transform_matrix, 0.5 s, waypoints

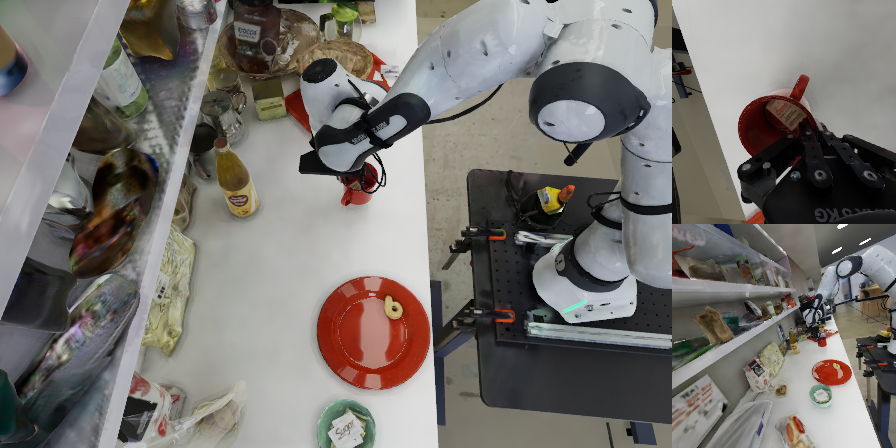R 523 -222 98, -17 3 -98, 98 -11 -17, 7. Camera 496 369 1008, 3 -45 -89, -100 -8 0
matrix: 0.115 0.978 -0.171 0.523 0.993 -0.112 0.028 -0.222 0.009 -0.174 -0.985 0.098; gripper: 0.007

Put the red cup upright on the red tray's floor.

matrix: -0.648 0.749 -0.136 0.445 0.761 0.639 -0.108 -0.317 0.006 -0.173 -0.985 0.106; gripper: 0.000
